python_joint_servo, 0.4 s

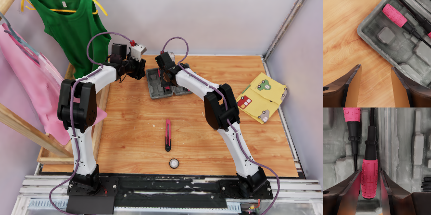R joints 35 143 123 -33 16 20, 510 8 42, 62 10 -78, 16 -99 0, 28. L joints -12 121 90 -8 21 15, 536 144 103, 64 -49 -59, -60 -80 2, 41. Camera -118 11 854, 51 3 -86, 2 -100 -2
right.servo_j([0.608, 2.498, 2.145, -0.577, 0.278, 0.352])
right.gripper.move(0.028)
left.servo_j([-0.207, 2.109, 1.563, -0.131, 0.368, 0.268])
left.gripper.move(0.041)

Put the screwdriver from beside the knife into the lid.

right.servo_j([0.607, 2.495, 2.195, -0.667, 0.274, 0.354])
right.gripper.move(0.027)
